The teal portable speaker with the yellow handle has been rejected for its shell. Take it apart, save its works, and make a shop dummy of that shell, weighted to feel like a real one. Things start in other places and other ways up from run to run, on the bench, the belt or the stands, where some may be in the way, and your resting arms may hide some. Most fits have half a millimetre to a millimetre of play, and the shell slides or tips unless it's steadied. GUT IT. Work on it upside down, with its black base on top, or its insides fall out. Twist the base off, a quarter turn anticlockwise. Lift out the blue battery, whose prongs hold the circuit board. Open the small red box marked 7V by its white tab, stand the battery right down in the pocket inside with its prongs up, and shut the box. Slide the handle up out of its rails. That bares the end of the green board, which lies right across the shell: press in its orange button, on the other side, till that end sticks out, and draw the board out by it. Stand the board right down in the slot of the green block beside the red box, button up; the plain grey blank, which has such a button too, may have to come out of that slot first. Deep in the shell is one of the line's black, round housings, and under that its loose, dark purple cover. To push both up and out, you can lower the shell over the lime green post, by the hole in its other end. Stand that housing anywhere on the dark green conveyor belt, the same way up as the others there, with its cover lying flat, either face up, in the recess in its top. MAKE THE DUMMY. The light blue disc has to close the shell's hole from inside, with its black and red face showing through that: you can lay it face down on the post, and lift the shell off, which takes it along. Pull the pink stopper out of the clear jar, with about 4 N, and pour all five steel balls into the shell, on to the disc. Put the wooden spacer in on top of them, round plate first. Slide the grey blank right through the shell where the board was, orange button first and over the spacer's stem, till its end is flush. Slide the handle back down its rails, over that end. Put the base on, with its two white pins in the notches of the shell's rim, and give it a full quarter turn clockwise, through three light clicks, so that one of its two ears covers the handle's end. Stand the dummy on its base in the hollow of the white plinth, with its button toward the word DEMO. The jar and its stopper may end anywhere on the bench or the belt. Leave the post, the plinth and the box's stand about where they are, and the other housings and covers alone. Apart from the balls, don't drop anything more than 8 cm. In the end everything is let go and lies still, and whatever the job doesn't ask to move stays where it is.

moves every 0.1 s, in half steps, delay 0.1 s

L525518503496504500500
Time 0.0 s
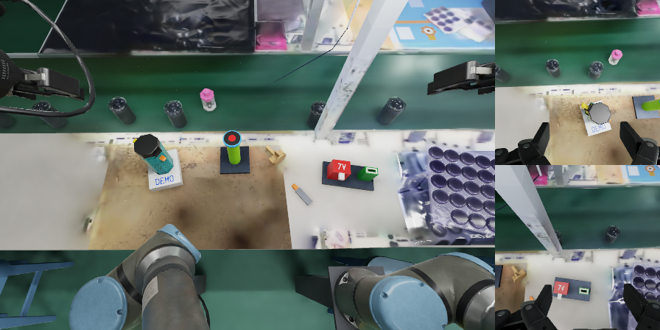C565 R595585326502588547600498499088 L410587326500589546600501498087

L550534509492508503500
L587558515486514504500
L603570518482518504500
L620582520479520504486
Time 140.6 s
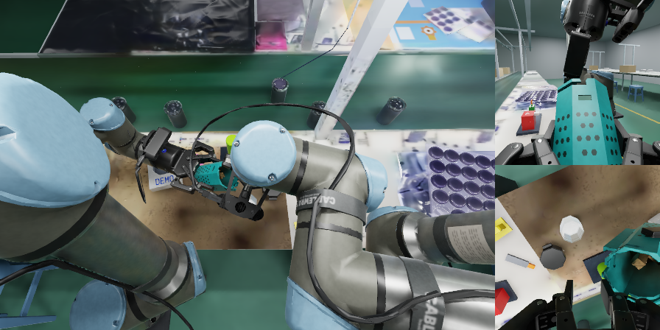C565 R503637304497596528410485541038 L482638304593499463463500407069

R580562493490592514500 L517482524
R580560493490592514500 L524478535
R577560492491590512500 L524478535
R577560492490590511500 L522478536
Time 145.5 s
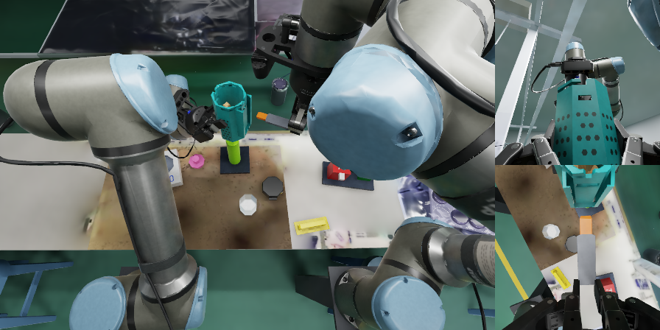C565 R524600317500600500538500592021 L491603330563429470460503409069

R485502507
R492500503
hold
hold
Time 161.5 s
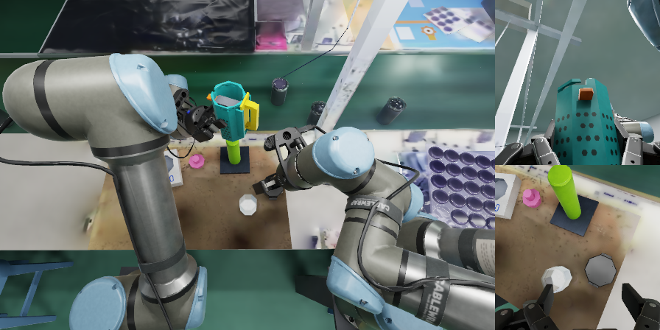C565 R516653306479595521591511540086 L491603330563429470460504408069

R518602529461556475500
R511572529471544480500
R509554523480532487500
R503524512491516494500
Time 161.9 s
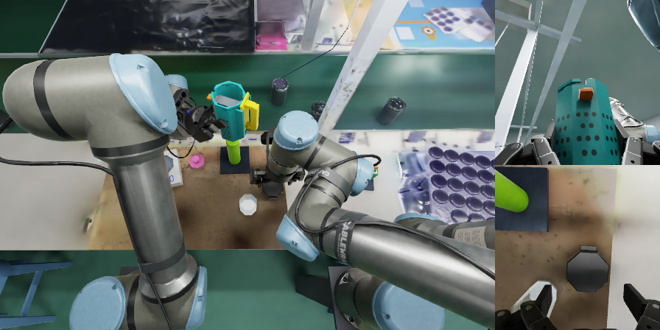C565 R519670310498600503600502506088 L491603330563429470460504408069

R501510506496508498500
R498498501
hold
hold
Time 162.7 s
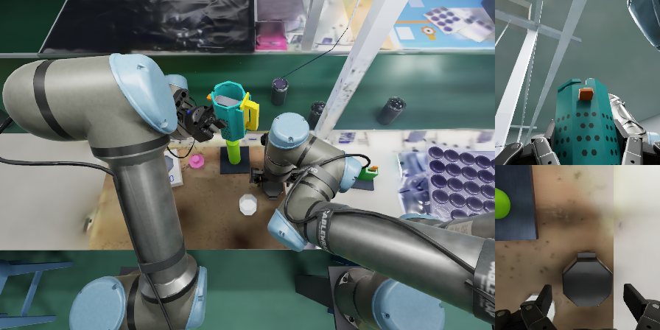C565 R519676312500600500600500501088 L491603330563429470460504408069

R502536499
R502516499
R502502499500500500460
R502500499500500500460
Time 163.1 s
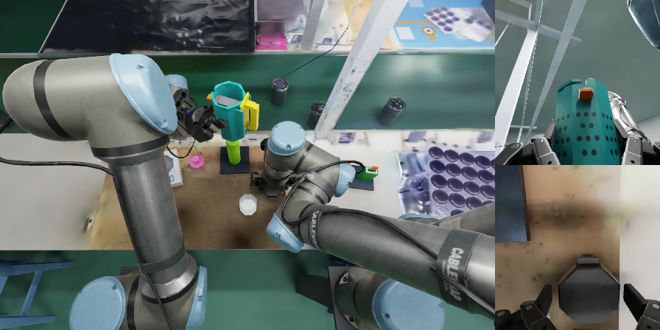C565 R519684311500600500600500501088 L491603330563429470460504408069

R502500499500500500460
R500500500500500500460
R500500500500500500460
R500500500500500500460
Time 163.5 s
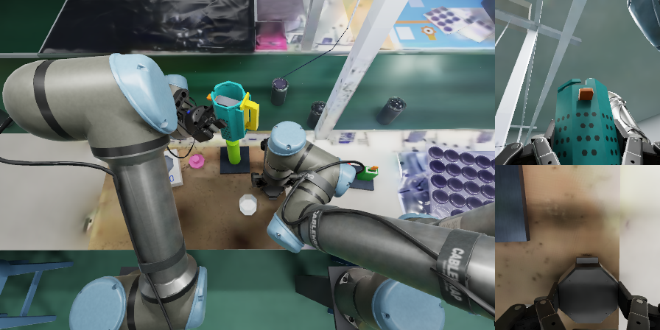C565 R519684311500600500600500501069 L491603330563429470460504408069

R502470499498502501460
R502440499
R501392494501506506490
R504370491504510507490
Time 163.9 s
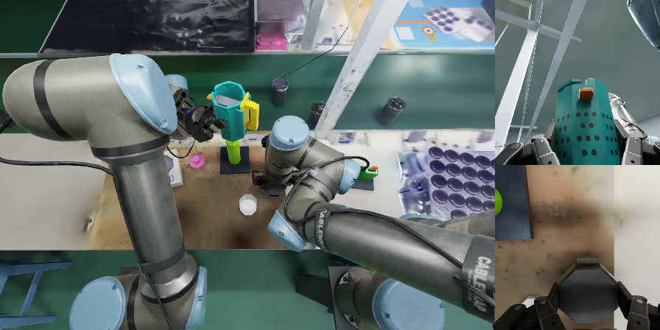C565 R520677311500600499600500500069 L491603330563429470460504408069

R505348485506514510490
R503346486504514510490
R503344486505514511490
R502346487504514510490
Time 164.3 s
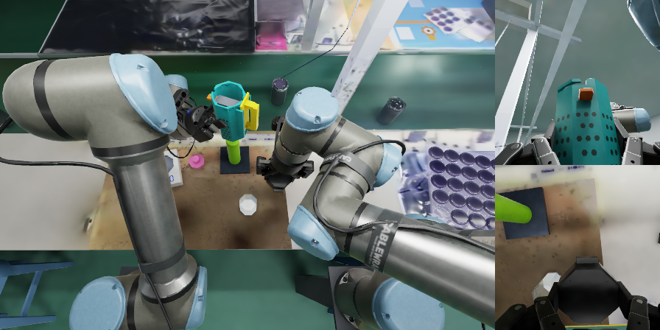C565 R521650309494600503599506492069 L491603330563429470460504408069

R501346490504516510490
R496346493504516510490
R490346499503516508490
R485346502504514507490
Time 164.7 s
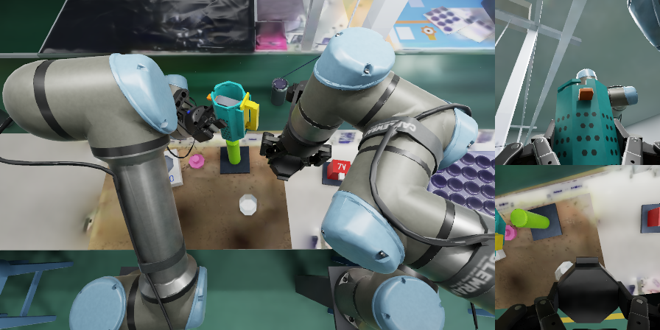C565 R521622307489599506598512482069 L491603330563429470460504408069

R473350514502516503490
R463354520501516502490
R444374542496516498490
R430394555497514495490
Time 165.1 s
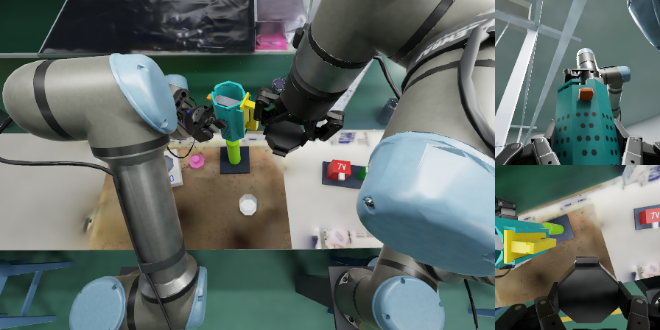C565 R515595310487599508595514473069 L491603330563429470460504408069

R410436575493512488490
R400460585492510484490
R402488584491508485490
R412498578492508486490
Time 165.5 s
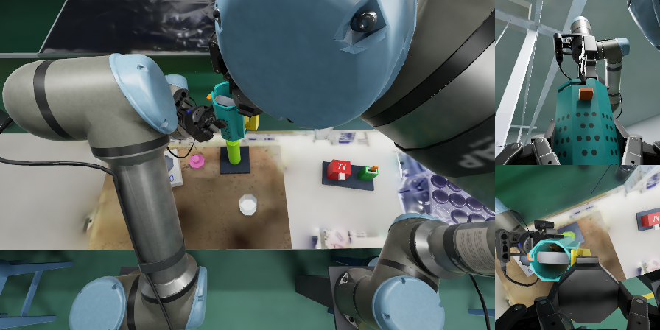C565 R501583321494600505594507466069 L491603330563429470460504408069

R444518551495506491490
R467528530497502495490
R494524509
R496510505
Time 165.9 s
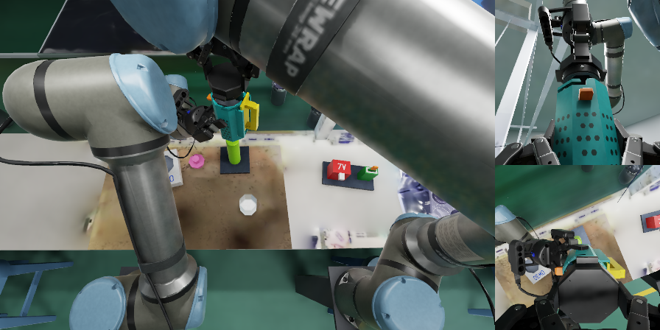C565 R489586331501600501593500463069 L491603330563429470460504408069

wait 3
R500508500
R500516500
R502524499
R502522499
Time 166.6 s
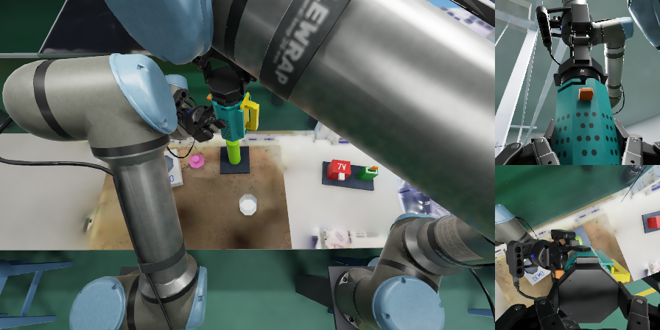C565 R489588332501600501593500463069 L491603330563429470460504408069

R502520499
R501520502
R501512502
R503506501
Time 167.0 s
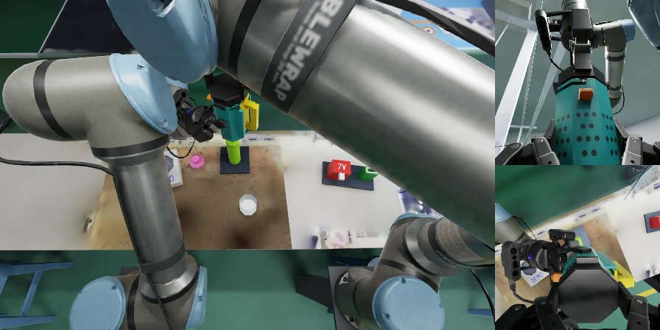C565 R489592332501600501593500463069 L491603330563429470460504408069

hold
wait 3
R500500500499500498490
R501502502
R501502502499518498490
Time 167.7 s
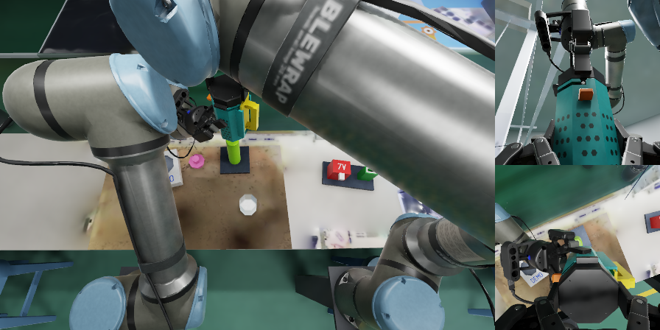C565 R489593332501600501593499463069 L491603330563429470460504408069

R501500502500538500490
R500500500500564500490
R500500500500574500490
R500500500500582500490
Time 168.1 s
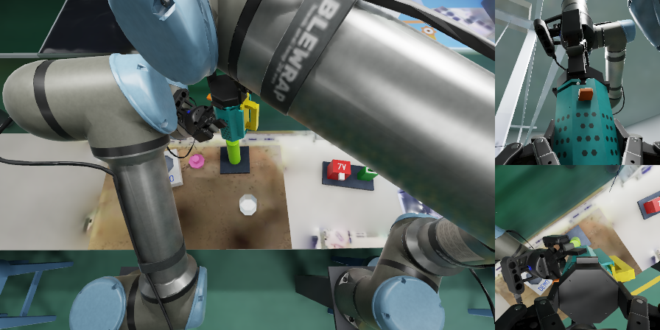C565 R489593332501600500580499440069 L491603331563429470460503408069

R502500499502582499490
R502500499502582499490
R502500499502582499490
R500500500501582502490
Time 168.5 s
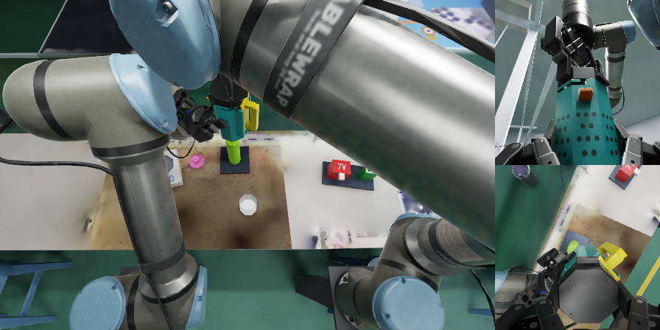C565 R489593332501600500544500410069 L491603330563429470460503408069

R500500500503582501490
R500500500503580501490
R500500500502578499490
R500500500500564500490
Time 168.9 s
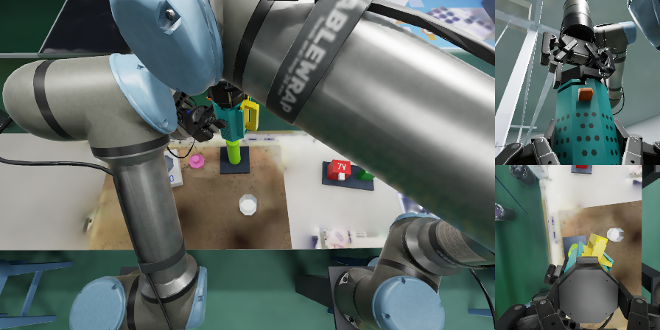C565 R489593332501600501487501401069 L491603330563429470460503408069

R500500500500548500490
R500500500500524500490
R500500500500510500490
hold
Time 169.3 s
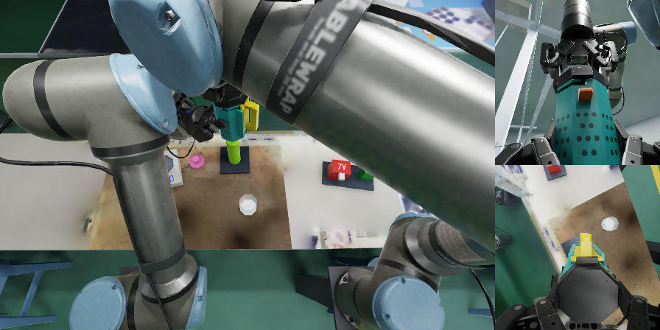C565 R489593332501600500461501408069 L491603330563429470460503408069

hold
L500500500500500500519
L500500500500500500519
L500500500500500500519
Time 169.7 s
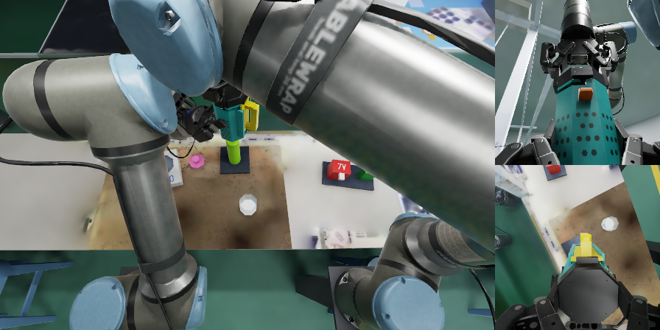C565 R489593332501600500461501408069 L491603330563429470460503408073

L500502500500500500511
L472502512506500513500
L444502523510500524500
R502506499512488500490 L414502537521496534500
